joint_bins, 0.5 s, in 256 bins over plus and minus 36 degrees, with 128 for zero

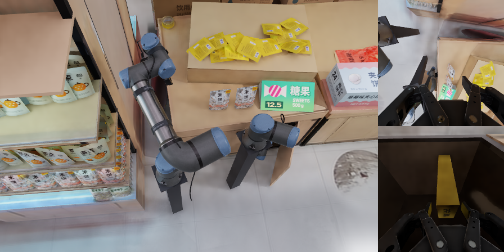R joints -134 -238 -35 37 107 155, 276 -614 188, 59 -15 -79, 25 97 0, 69. L joints -85 -69 -100 -100 77 -74, 352 112 1309, 4 -23 -97, 98 -19 9, 70. Camera -491 361 2463, 42 -18 -89, -39 -92 0

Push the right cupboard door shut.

123 143 95 144 131 123 203 128 128 128 128 128 128 203
